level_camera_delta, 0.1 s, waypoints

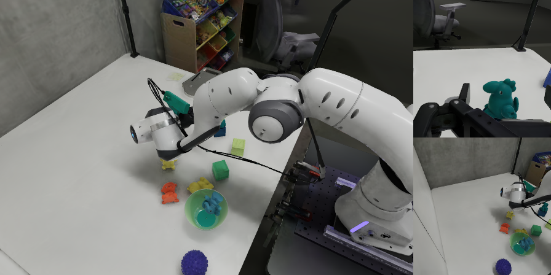R 2 734 796, 75 25 61, 65 -11 -75, 88. Camera 892, 0 75 66, 100 0 0

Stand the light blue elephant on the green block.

R509487493497503498500
